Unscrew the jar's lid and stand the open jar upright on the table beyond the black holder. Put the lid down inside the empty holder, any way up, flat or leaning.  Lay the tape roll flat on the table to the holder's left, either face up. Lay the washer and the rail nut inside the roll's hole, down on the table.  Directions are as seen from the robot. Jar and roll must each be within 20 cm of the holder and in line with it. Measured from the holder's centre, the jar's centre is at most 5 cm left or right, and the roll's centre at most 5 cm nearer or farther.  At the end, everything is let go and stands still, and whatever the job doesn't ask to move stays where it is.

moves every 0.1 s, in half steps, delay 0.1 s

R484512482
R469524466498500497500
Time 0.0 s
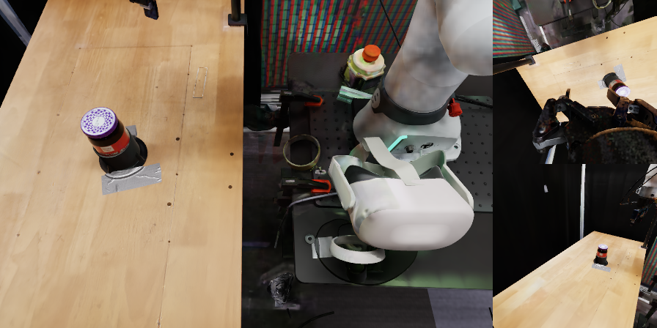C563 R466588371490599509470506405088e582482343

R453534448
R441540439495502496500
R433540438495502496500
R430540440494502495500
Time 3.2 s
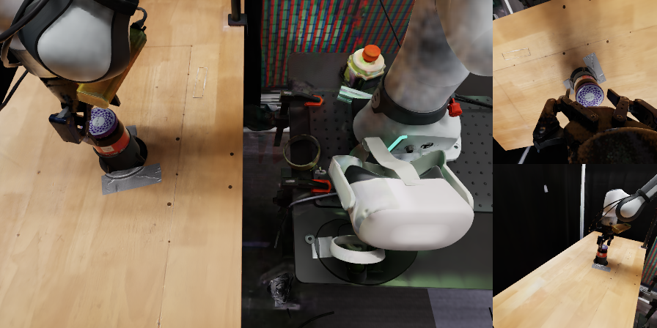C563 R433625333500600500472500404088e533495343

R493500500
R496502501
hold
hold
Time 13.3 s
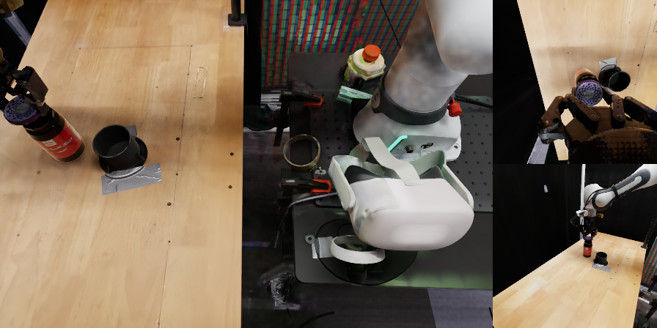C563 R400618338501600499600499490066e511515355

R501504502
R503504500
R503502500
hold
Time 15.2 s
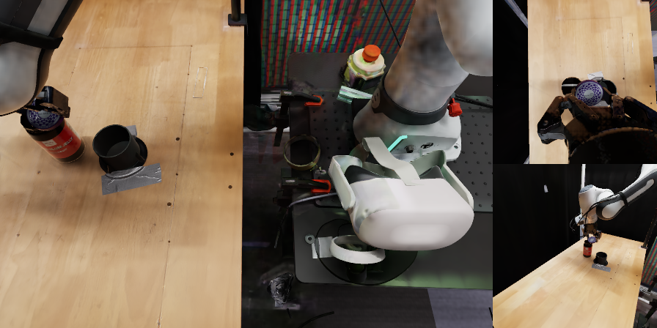C563 R412617336502592539600500494066e516509342

R556494511556506498490
R553500510556506498490
R550504507556506498490
R545512504557506500490
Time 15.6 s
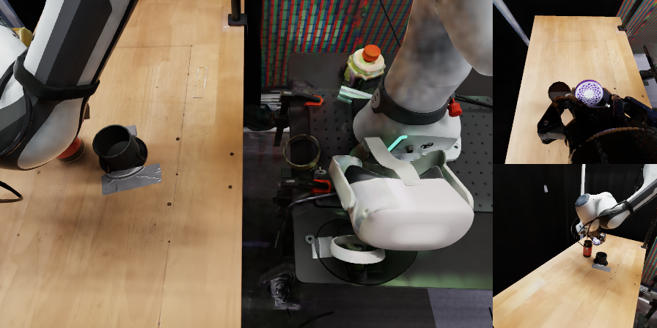C563 R421617337505578562600499494066e516509335

R540520503557506500490
R536530501557506500490
R533538500557506500490
R524548499551504502490
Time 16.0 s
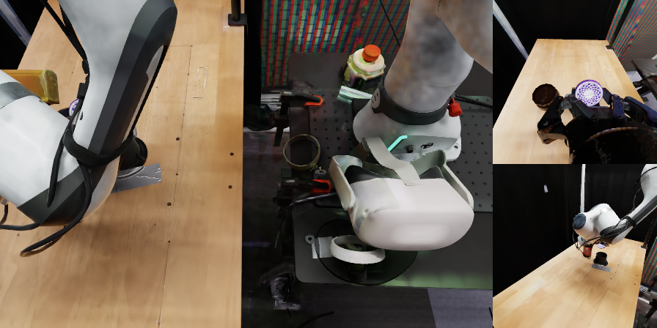C563 R429620338506559580600498494066e514513327

R510552497544504502490
R499548496535506504490
R490540497525506504490
R485532496519506506490
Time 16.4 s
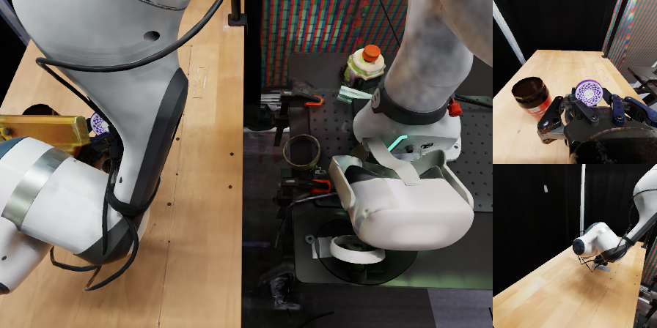C563 R434628338506543590600497494066e511522320

R484524495515506506490
R482518493512506506490
R484516492512506506490
R486514491512504506490
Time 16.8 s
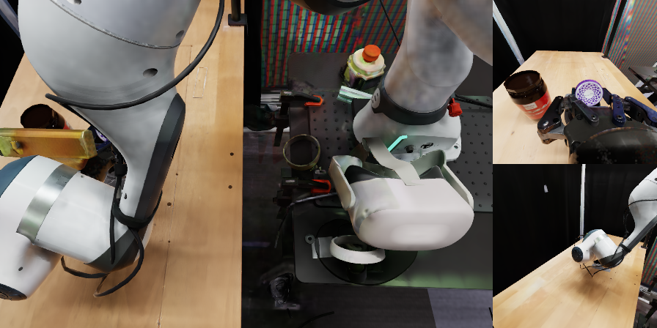C563 R434633338507539592600498493066e508527318

R488512491512504506490
R488512491511504504490
R490510493511504504490
R490508493511504504490
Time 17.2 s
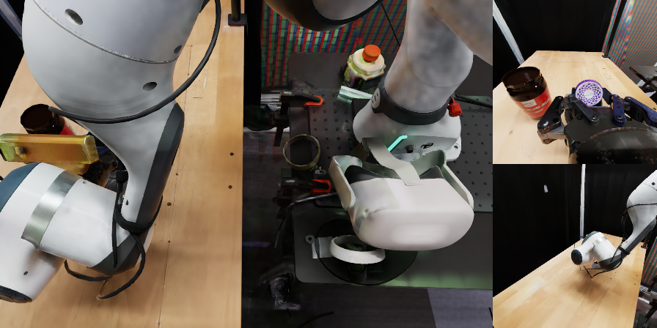C563 R434635338507538592600498494066e507529317

R490506493509504506490
R492504493509504506490
R492502493509504506490
R492502493509504506490
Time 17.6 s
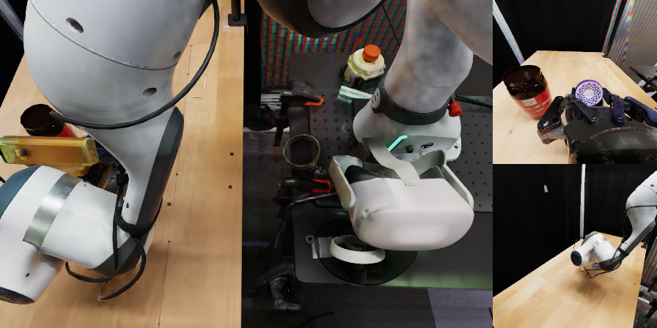C563 R433636338506538592600498494066e507530317

R492502493508504504490
R492502493508504504490
R492502493505504504490
R494500495
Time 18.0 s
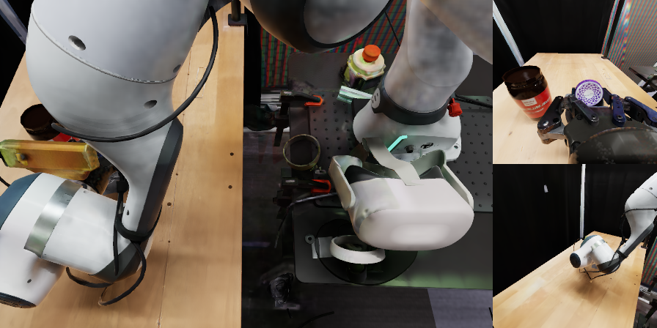C563 R433636338507534594600499492066e507532315

R495502496
R496502498
hold
hold
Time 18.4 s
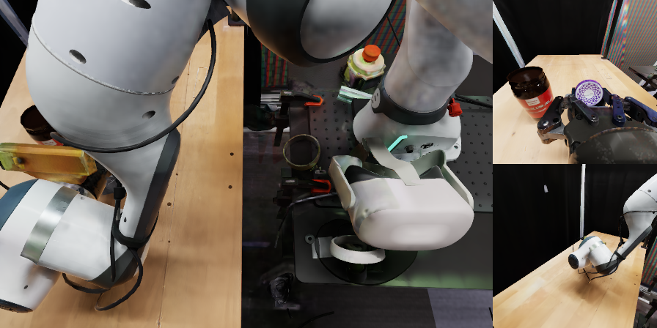C563 R432636337508533594600501492066e506534314

hold
R503502500
R503502500
hold
hold
hold
R503502500
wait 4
R503502500497500500515
R503502500497498500515
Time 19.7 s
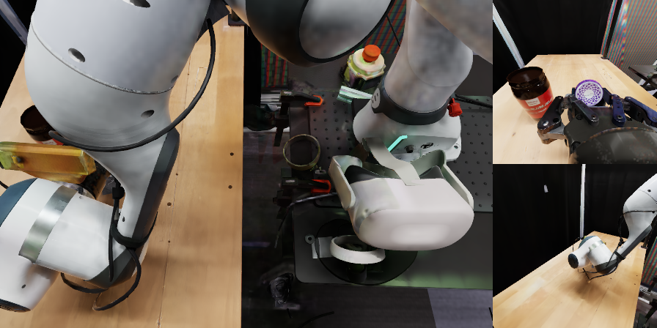C563 R432636337508533594600501491066e506534314

R503502500499498498515
R503500500499498498510
hold
R501492502
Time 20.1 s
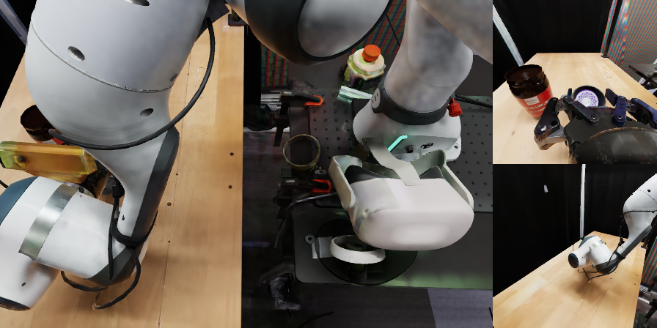C563 R432637337508535593600500491081e506534315

R500490500
R500490500
R498490501
R498492501
R498494501
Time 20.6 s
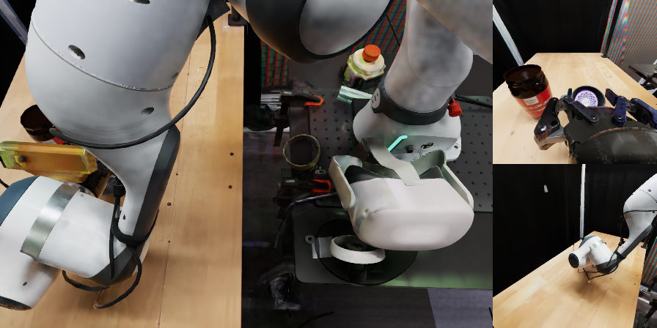C563 R433637337508535593600500491081e506534315

R500486500500500500500
R500478500500502500500
R500458500497508502500
R501440502495512504500
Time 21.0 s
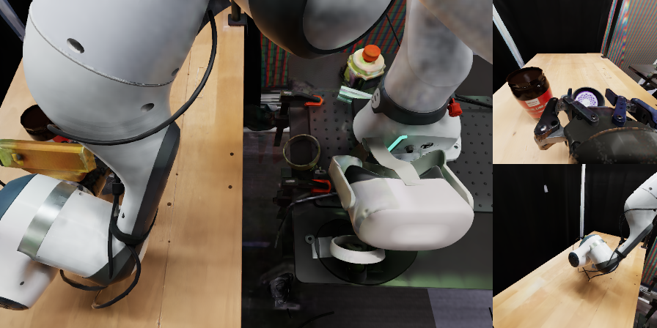C563 R432635337508535593600501491081e507532315

R521424502489524508500
R541416502482534513500
R567440502479540516482
R586466505479542518482
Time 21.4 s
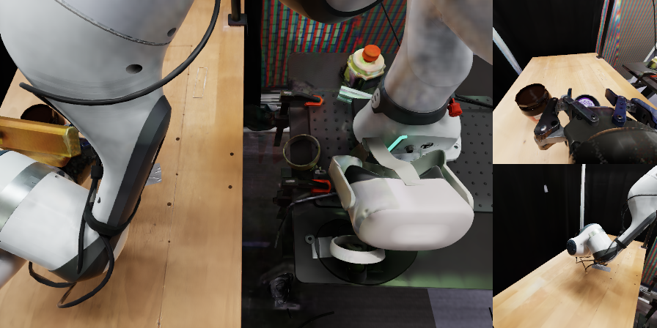C563 R434624337517543589598505479079e510525318

R600494507480542517484
R605514506482540519494
R604524505482538519500
R602526503480538520500
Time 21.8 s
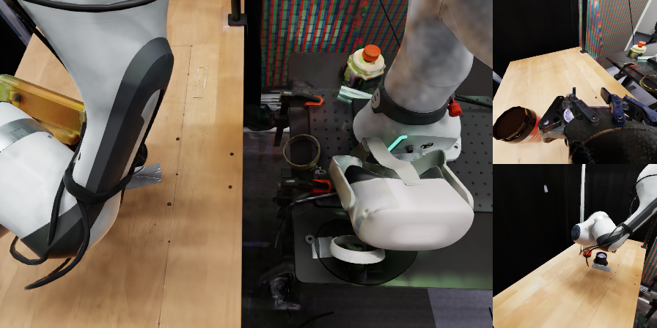C563 R446622338529552580592508461063e513516323

R600522503481538522485
R600518503480538523485
R600516503480538523487
R600516503480540523500
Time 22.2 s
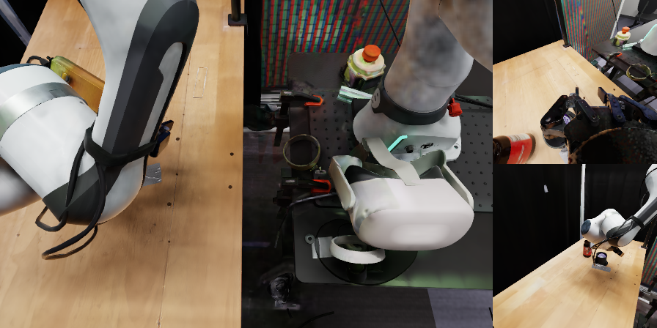C563 R461626339538562569582511444049e519508329

R598514501481540522500
R596514501481540522500
R596514501481538522485
R593514500481538522485
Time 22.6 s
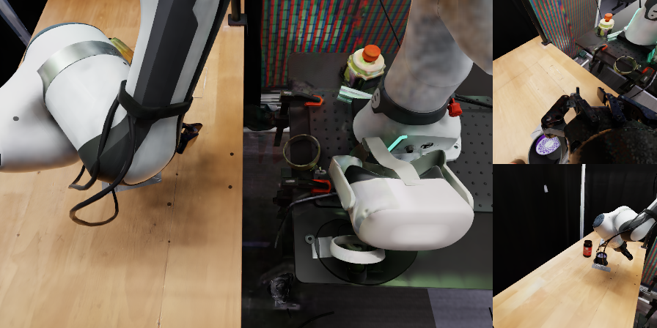C563 R475629339544571554570511429047e527499334

R593514500483536520488
R593514500483536520500
R590514500484534519500
R588514501484532519500
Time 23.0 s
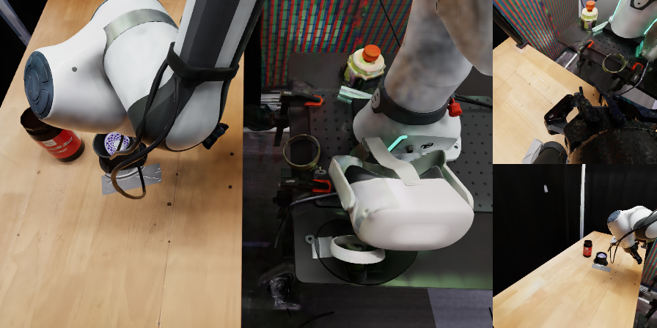C563 R489633340546579540556509418033e537492338

R587514502486532518500
R584514502488530517500
R581514504488528517500
R578514504488528517500
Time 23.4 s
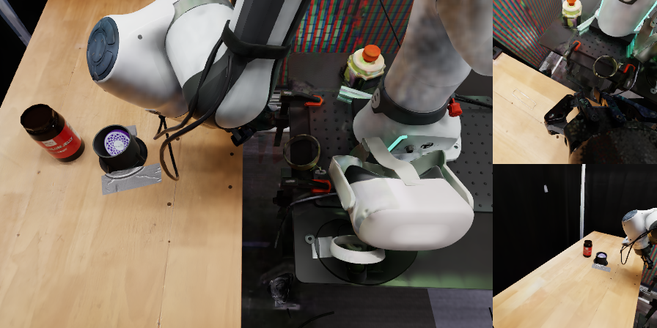C563 R503636340546584528544505410033e547487340

R572512506489526516500
R562510506492522513500
R548506504494518512500
R524502502494512509500
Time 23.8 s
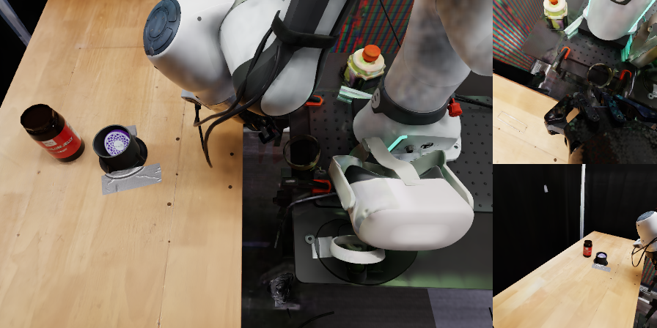C563 R516639341544588519534503406033e555485341

R516500501496510508500
R507500500496510508500
R506502501495510506500
R504502502495510506500
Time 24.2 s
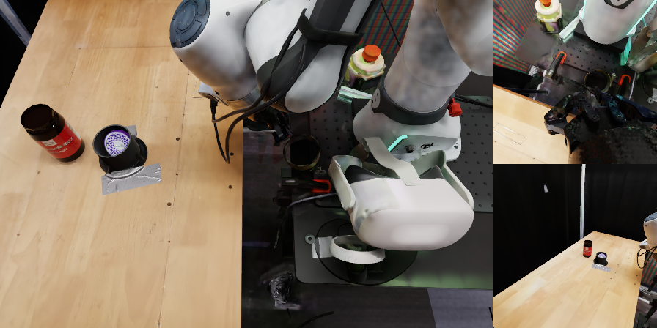C563 R522641342543589516531502405033e560483341

R501500502495508506500
R500500500496508505500
R500498500496506505500
R497498500496506505500
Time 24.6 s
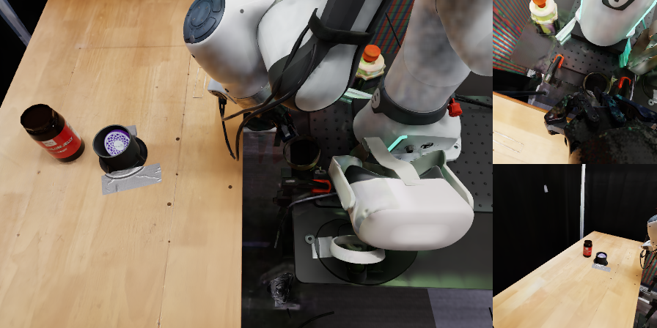C563 R525642342542590514529502404033e561483341

R493498500496506505500
R486496501496506505500
R483494500495504504500
R480494500495504504500
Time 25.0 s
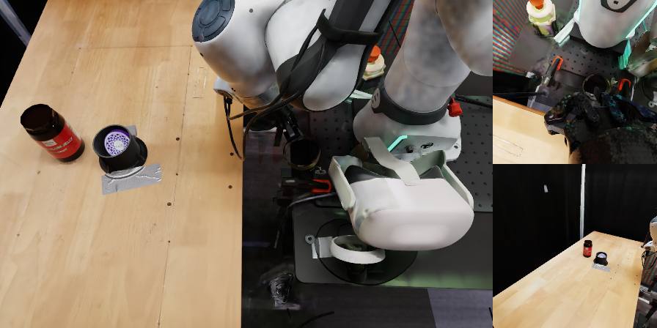C563 R527642342542590513528502404033e563483341

R479494498497504502500
R479494498
R482496499
R484496499
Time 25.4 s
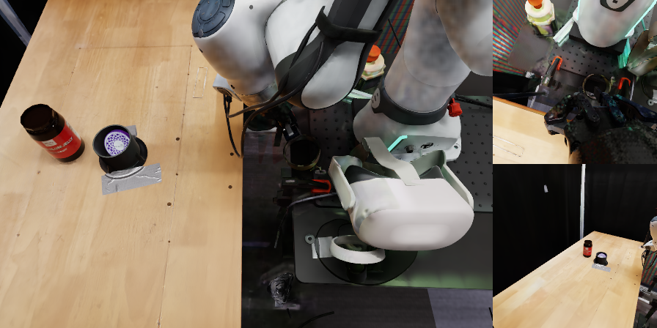C563 R526642342541590512526501403033e563483341

R487498500
R492500499
hold
hold
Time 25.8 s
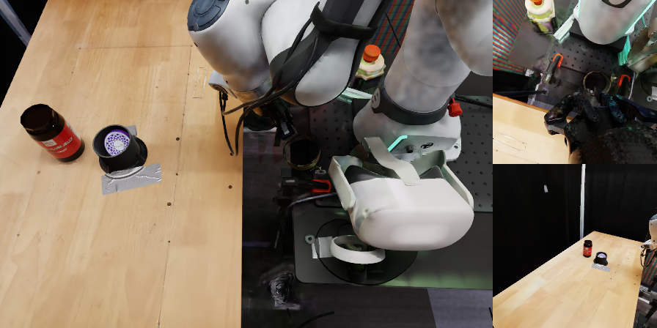C563 R524641342540591511526501403033e563483342

R504502499
R504502499
R504502499
R504502499
hold
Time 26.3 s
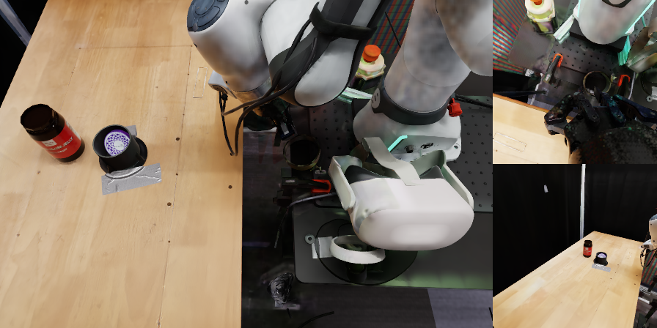C563 R524641342540591511526501403033e563483342

hold
hold
hold
hold
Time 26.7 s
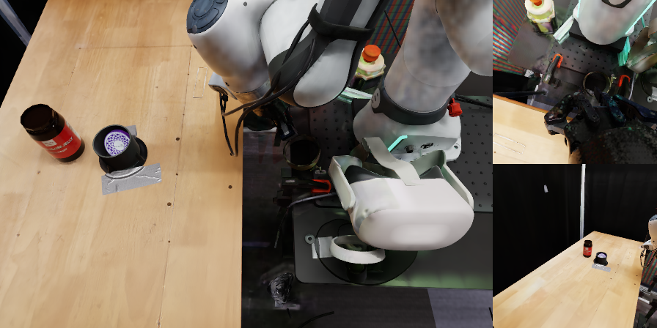C563 R524642342541591511526500403033e562483342

hold
hold
R510520503501500502496
R519540508
R526556511
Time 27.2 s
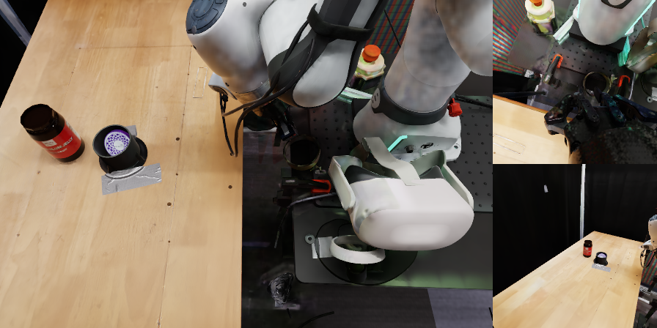C563 R525642342541590511526500403031e561483342

R529568516
R528564517
R524556515
R516542511
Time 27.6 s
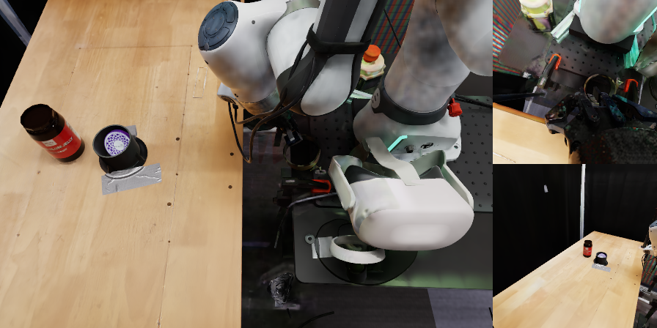C563 R528649343542590511527499404029e553485342

R512532509
R508524507502502506500
R506520505500502507500
R504514505500502507500
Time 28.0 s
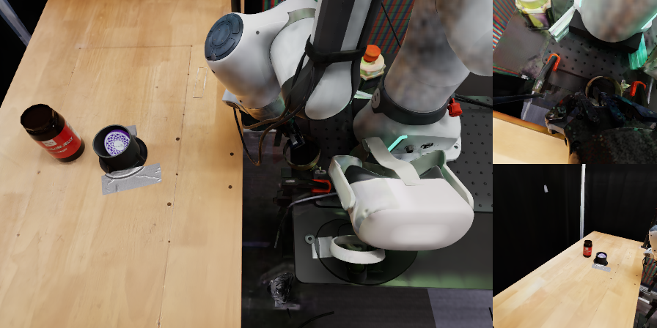C563 R530654344543590511527499404029e547487343

R504510505502502506500
R504508505502502506471
R501506504502502506471
R501506504502502506473
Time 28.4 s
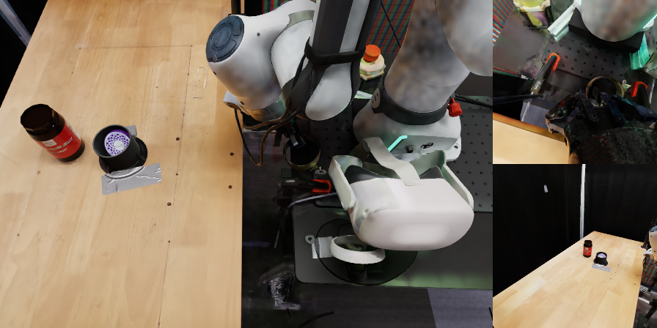C563 R531654344543590511527499404022e546488343

R501506504502502506483
R504504505502502506493
R505504504
R505504504
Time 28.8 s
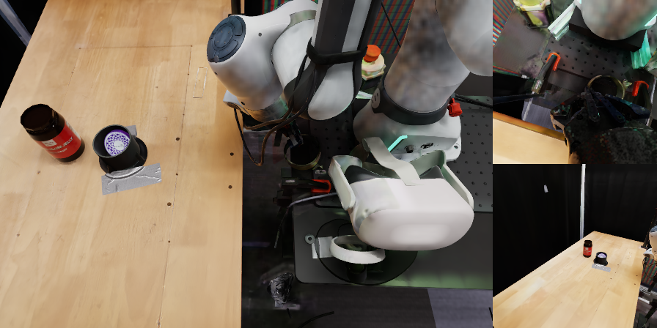C563 R530655344542590511526500404004e546488343

R504504502
R504504502
R504504502
R504504502
R504504502
R504496502
R504488502
R504474502
R502460503
R492438503
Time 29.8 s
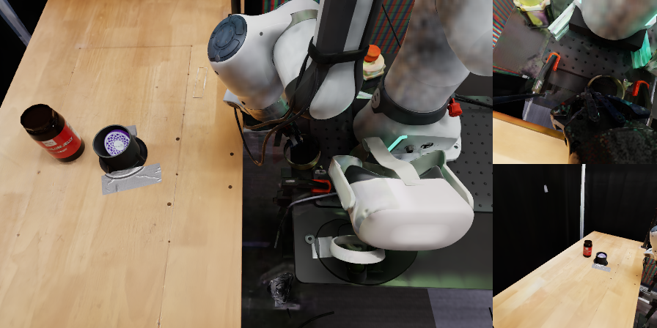C563 R530654344541590512526501403004e547487343

R482420503
R468416501
R456418501
R465440496
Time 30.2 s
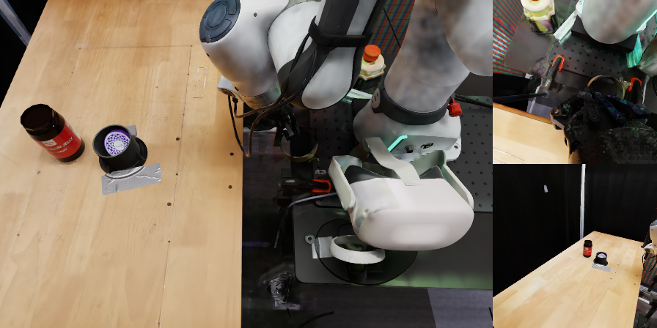C563 R527646346541591512524502403004e556484343

R480460493
R496478491
R503486490495496496496
R504488489495496496496
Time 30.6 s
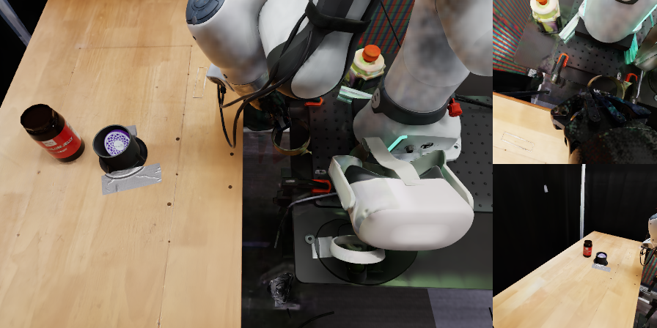C563 R523642346539591512525503403004e562483343

R504488489
R501488492
R498490494
R498492497
